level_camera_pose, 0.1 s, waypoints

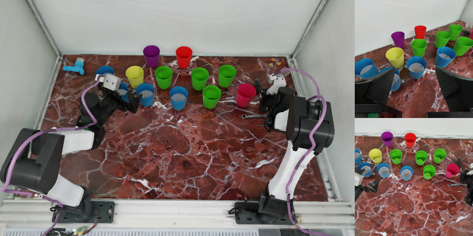R 373 897 638, -2 43 90, -100 -1 -2, 5. L -173 749 573, 50 4 87, 87 -1 -50, 90. Camera 923, 0 86 52, 100 -1 0
R593724409498543590400499498005 L457687393550504587587499450090

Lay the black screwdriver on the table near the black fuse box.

R594724409500541591400501500000 L457687393549503587587499451090
